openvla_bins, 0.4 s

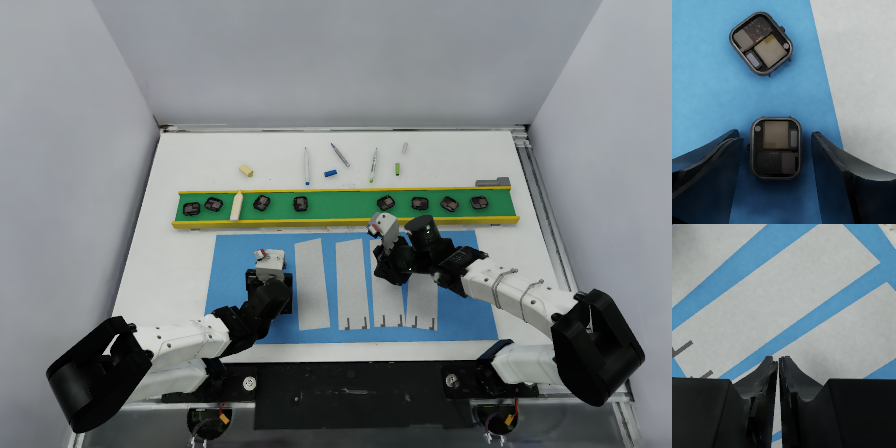R 100 107 950, -66 5 75, 55 -64 53, 0. L -147 159 1000, 9 -41 91, 99 8 -6, 53. Camera 962, -1 -52 -86

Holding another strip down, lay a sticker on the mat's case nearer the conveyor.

128 128 128 128 128 128 0 128 128 127 128 128 128 157
